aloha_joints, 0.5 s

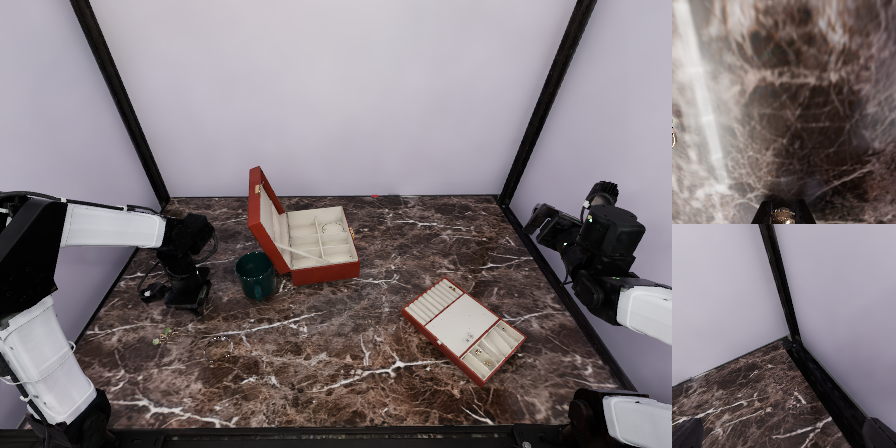R joints 0 59 26 23 15 18, 354 -463 223, 93 -31 -18, -35 -90 -25, 96. L joints -15 102 59 -47 0 -106, 286 321 13, 0 -1 -100, 100 0 0, 15. Camera -166 5 652, 76 0 -65, -1 -100 0
[-0.270, 1.774, 1.034, -0.816, -0.005, -1.845, 0.16, 0.001, 1.025, 0.455, 0.397, 0.261, 0.306, 1.00]

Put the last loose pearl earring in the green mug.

[-0.254, 1.754, 1.155, -0.965, 0.027, -1.828, 0.11, 0.001, 1.025, 0.455, 0.397, 0.261, 0.306, 1.00]
